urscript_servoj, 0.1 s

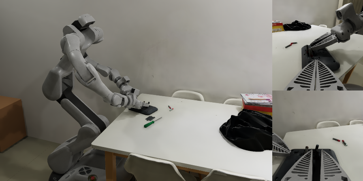R joints 20 -47 -129 -108 55 19 -8, 404 121 44, 30 86 -40, 95 -33 0, 25. L joints 112 15 -14 -128 -7 -2 -32, 312 168 36, 76 -51 -40, -56 -83 -1, 0. Camera 967 -1675 838, -32 89 -34, 94 34 0
servoj([0.3565, -0.8236, -2.2471, -1.8887, 0.9645, 0.3257, -0.1384]) # right
rq_move(202) # right
servoj([1.9628, 0.2638, -0.2503, -2.2356, -0.1293, -0.0412, -0.5567]) # left
rq_move(255) # left

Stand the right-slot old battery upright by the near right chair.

servoj([0.3565, -0.8242, -2.2471, -1.8899, 0.9649, 0.3250, -0.1395]) # right
rq_move(199) # right
servoj([1.9673, 0.2652, -0.2515, -2.2311, -0.1256, -0.0151, -0.5529]) # left
